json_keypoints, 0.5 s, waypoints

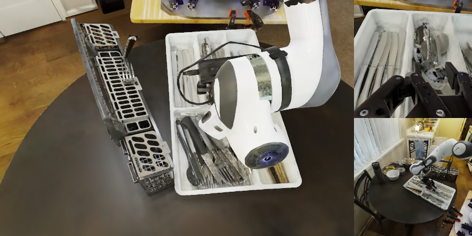R 419 -55 60, -86 -11 -49, -14 99 3, 38. Camera 825 -152 569, -46 -2 -89, -2 100 -1
{"arm": {"points": [522.7, -42.1, 119.0, 423.1, -83.7, 59.0, 415.0, -25.9, 60.7]}}

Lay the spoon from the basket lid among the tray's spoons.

{"arm": {"points": [523.2, -40.3, 103.6, 419.8, -64.9, 47.1, 417.0, -45.1, 47.2]}}
